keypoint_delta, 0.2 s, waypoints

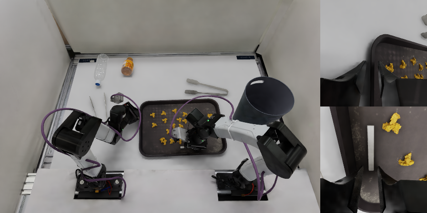R 145 922 339, -33 94 -2, -3 1 100, 24. L -134 911 521, 29 43 85, 80 -60 3, 24. Camera 945, -2 86 52, 100 2 0

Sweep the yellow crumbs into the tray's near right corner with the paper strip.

R499503500499500506500499497 L500500500497502500504497500
